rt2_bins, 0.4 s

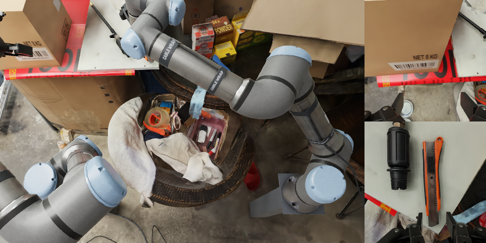R 496 142 294, 0 1 -100, 57 -82 0, 41. L 373 538 438, 48 0 -88, -1 -100 -1, 88. Camera -170 -14 1137, 40 2 -92, 1 -100 -1

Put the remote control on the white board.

0 128 128 137 128 128 128 249 128 128 128 128 128 128 0
